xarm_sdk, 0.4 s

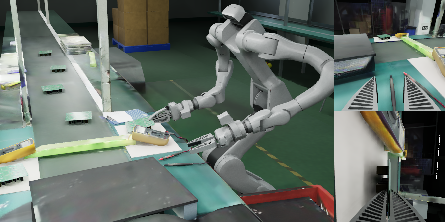R 389 -177 55, 97 -6 -24, 24 -1 97, 3. L 356 282 91, 90 -26 -35, -28 -96 0, 58. Camera 997 1676 819, -33 -88 -34, -94 35 0
right.set_servo_cartesian([388.6, -177.1, 55.5, 104.1, 0.4, 86.8])
right.set_gripper_position(24)
left.set_servo_cartesian([356.1, 282.4, 91.0, -179.5, -69.2, -16.7])
left.set_gripper_position(410)

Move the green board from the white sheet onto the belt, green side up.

right.set_servo_cartesian([400.9, -185.4, 75.4, 99.4, 0.3, 86.7])
right.set_gripper_position(0)
left.set_servo_cartesian([356.0, 282.3, 90.7, -179.5, -69.2, -16.8])
left.set_gripper_position(424)
